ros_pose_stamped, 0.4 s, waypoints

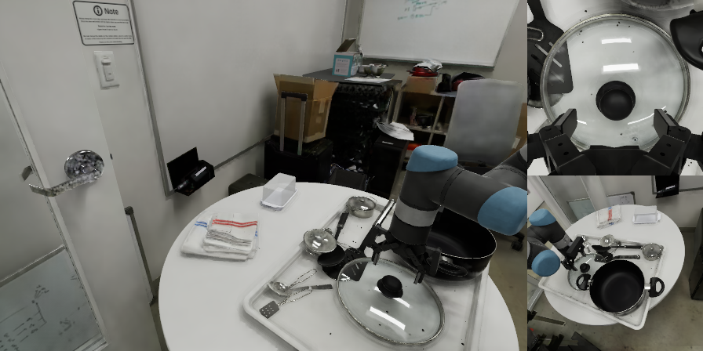R 545 31 101, 0 0 -100, -99 -12 0, 84. Camera 432 600 604, 61 -64 -47, -71 -70 2
pose: {position: {x: 0.5448, y: 0.0311, z: 0.1012}, orientation: {x: -0.747, y: 0.665, z: 0.000, w: 0.001}}
gripper: {position: 0.0843}

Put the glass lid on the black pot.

pose: {position: {x: 0.5439, y: 0.0325, z: 0.0676}, orientation: {x: -0.747, y: 0.665, z: 0.000, w: 0.001}}
gripper: {position: 0.0680}
